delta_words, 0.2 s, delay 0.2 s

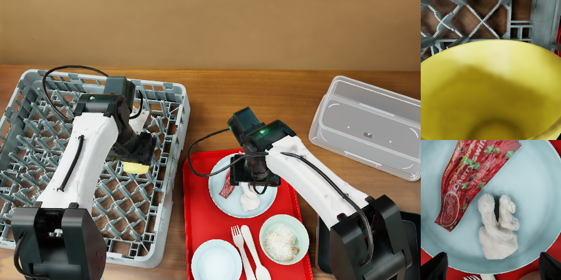R 87 796 285, -5 100 4, 100 5 -2, 68. L -195 745 327, 3 100 7, 99 -2 -15, 68. Camera 891, -2 89 45, 100 2 0

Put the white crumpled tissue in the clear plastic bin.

R right 8 down 17 near 9 tipnear 2 cw 1 tipright 3 close 2 L left 8 down 15 near 6 tipnear 2 ccw 2 tipleft 1 close 40
